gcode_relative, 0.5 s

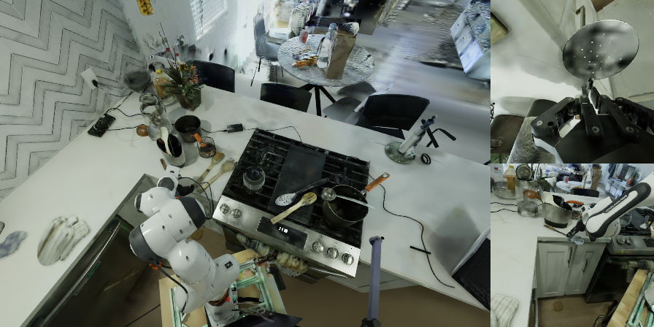R 607 115 17, 59 9 -80, -24 97 -7, 10. Camera -124 -105 1097, 54 -18 -82, -31 -95 0

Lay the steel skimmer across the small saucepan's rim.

G91 G1 X0.5 Y0.4 Z-0.4 A0.0 B0.0 C0.0 S0.0
